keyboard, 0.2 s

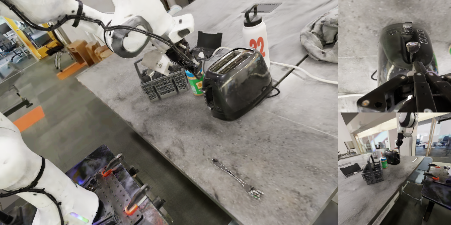R -46 393 665, 25 95 18, -58 0 81, 1. Camera 610, -23 59 77, 93 36 0

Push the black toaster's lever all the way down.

> f2 x1
